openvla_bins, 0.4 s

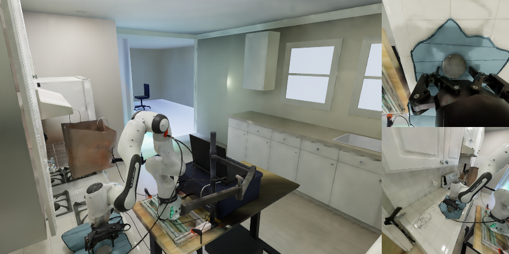R -424 598 1066, 0 96 28, -83 15 -54, 89. Camera 887, 0 -96 -28

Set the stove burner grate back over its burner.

128 125 127 128 128 128 255
